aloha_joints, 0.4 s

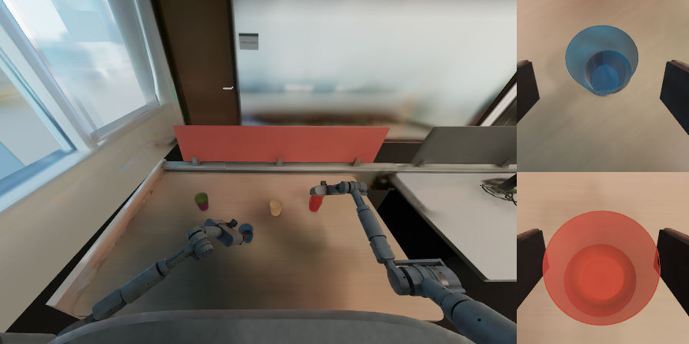R joints 138 -81 -96 -47 13 54 -4, 754 -358 146, 65 2 -76, 3 -100 0, 76. L joints -97 -83 141 -101 1 62 -17, 506 96 129, 51 -39 -77, -61 -79 -1, 88. Base. Camera 23 2 886, 78 0 -62, 0 -100 0
[-1.702, -1.450, 2.466, -1.766, 0.016, 1.079, -0.292, 1.00, 2.408, -1.409, -1.677, -0.826, 0.233, 0.951, -0.077, 0.87, 0.000, 0.000, 0.000]

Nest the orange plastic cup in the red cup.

[-1.702, -1.450, 2.466, -1.766, 0.016, 1.079, -0.292, 1.00, 2.402, -1.415, -1.683, -0.748, 0.242, 0.872, -0.090, 0.83, 0.000, 0.000, 0.000]
